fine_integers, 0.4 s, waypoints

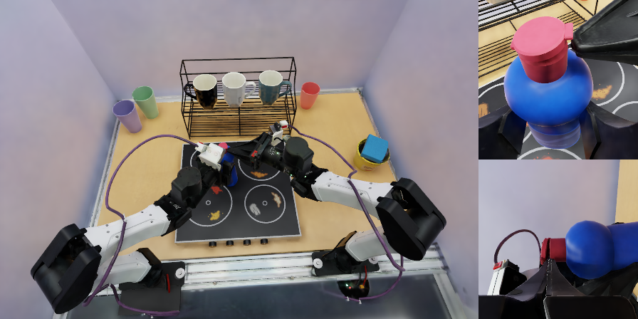R 289 28 261, 57 82 -1, -1 0 -100, 0. L 297 57 186, 83 -54 -13, -54 -84 1, 53. Camera -129 27 879, 52 -2 -85, -7 -100 -2
28926,2807,26067,-15251,4877,-4700,0,29674,5663,18643,20270,-5941,17764,5270

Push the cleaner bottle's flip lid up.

29334,3371,26345,-15191,4829,-4725,0,29672,5659,18643,20268,-5940,17761,1277
